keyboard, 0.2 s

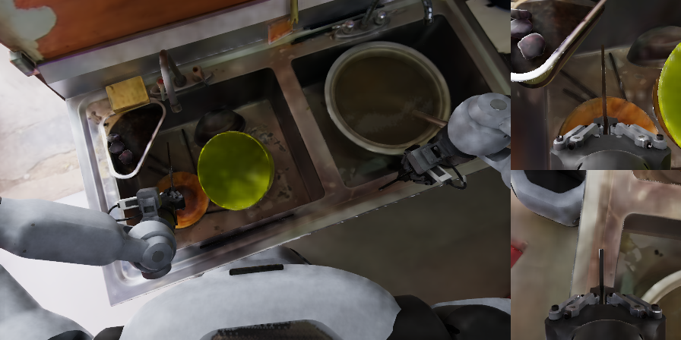R 357 780 204, -5 100 -3, -48 0 88, 6. L -229 885 201, -9 81 58, 99 0 15, 6. Camera 814, 0 96 28, 100 0 0

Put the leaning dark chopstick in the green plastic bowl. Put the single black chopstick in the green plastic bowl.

R> a5 r4 s3 x6 L> r1 x6
